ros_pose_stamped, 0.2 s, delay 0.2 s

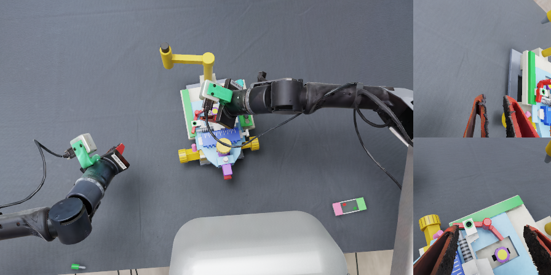R 472 10 195, 25 67 -69, 94 -34 1, 55. L 386 236 197, 71 -25 -66, 18 -84 51, 19. Camera 169 47 1035, 26 -3 -97, -10 -99 0
right_pose: {position: {x: 0.4716, y: 0.0096, z: 0.1949}, orientation: {x: -0.751, y: -0.533, z: -0.323, w: 0.220}}
right_gripper: {position: 0.0548}
left_pose: {position: {x: 0.3862, y: 0.2365, z: 0.1970}, orientation: {x: 0.891, y: 0.185, z: 0.356, w: 0.213}}
left_gripper: {position: 0.0187}

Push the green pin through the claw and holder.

right_pose: {position: {x: 0.4836, y: -0.0096, z: 0.1918}, orientation: {x: -0.765, y: -0.517, z: -0.324, w: 0.209}}
right_gripper: {position: 0.0552}
left_pose: {position: {x: 0.3862, y: 0.2365, z: 0.1970}, orientation: {x: 0.890, y: 0.186, z: 0.357, w: 0.214}}
left_gripper: {position: 0.0177}
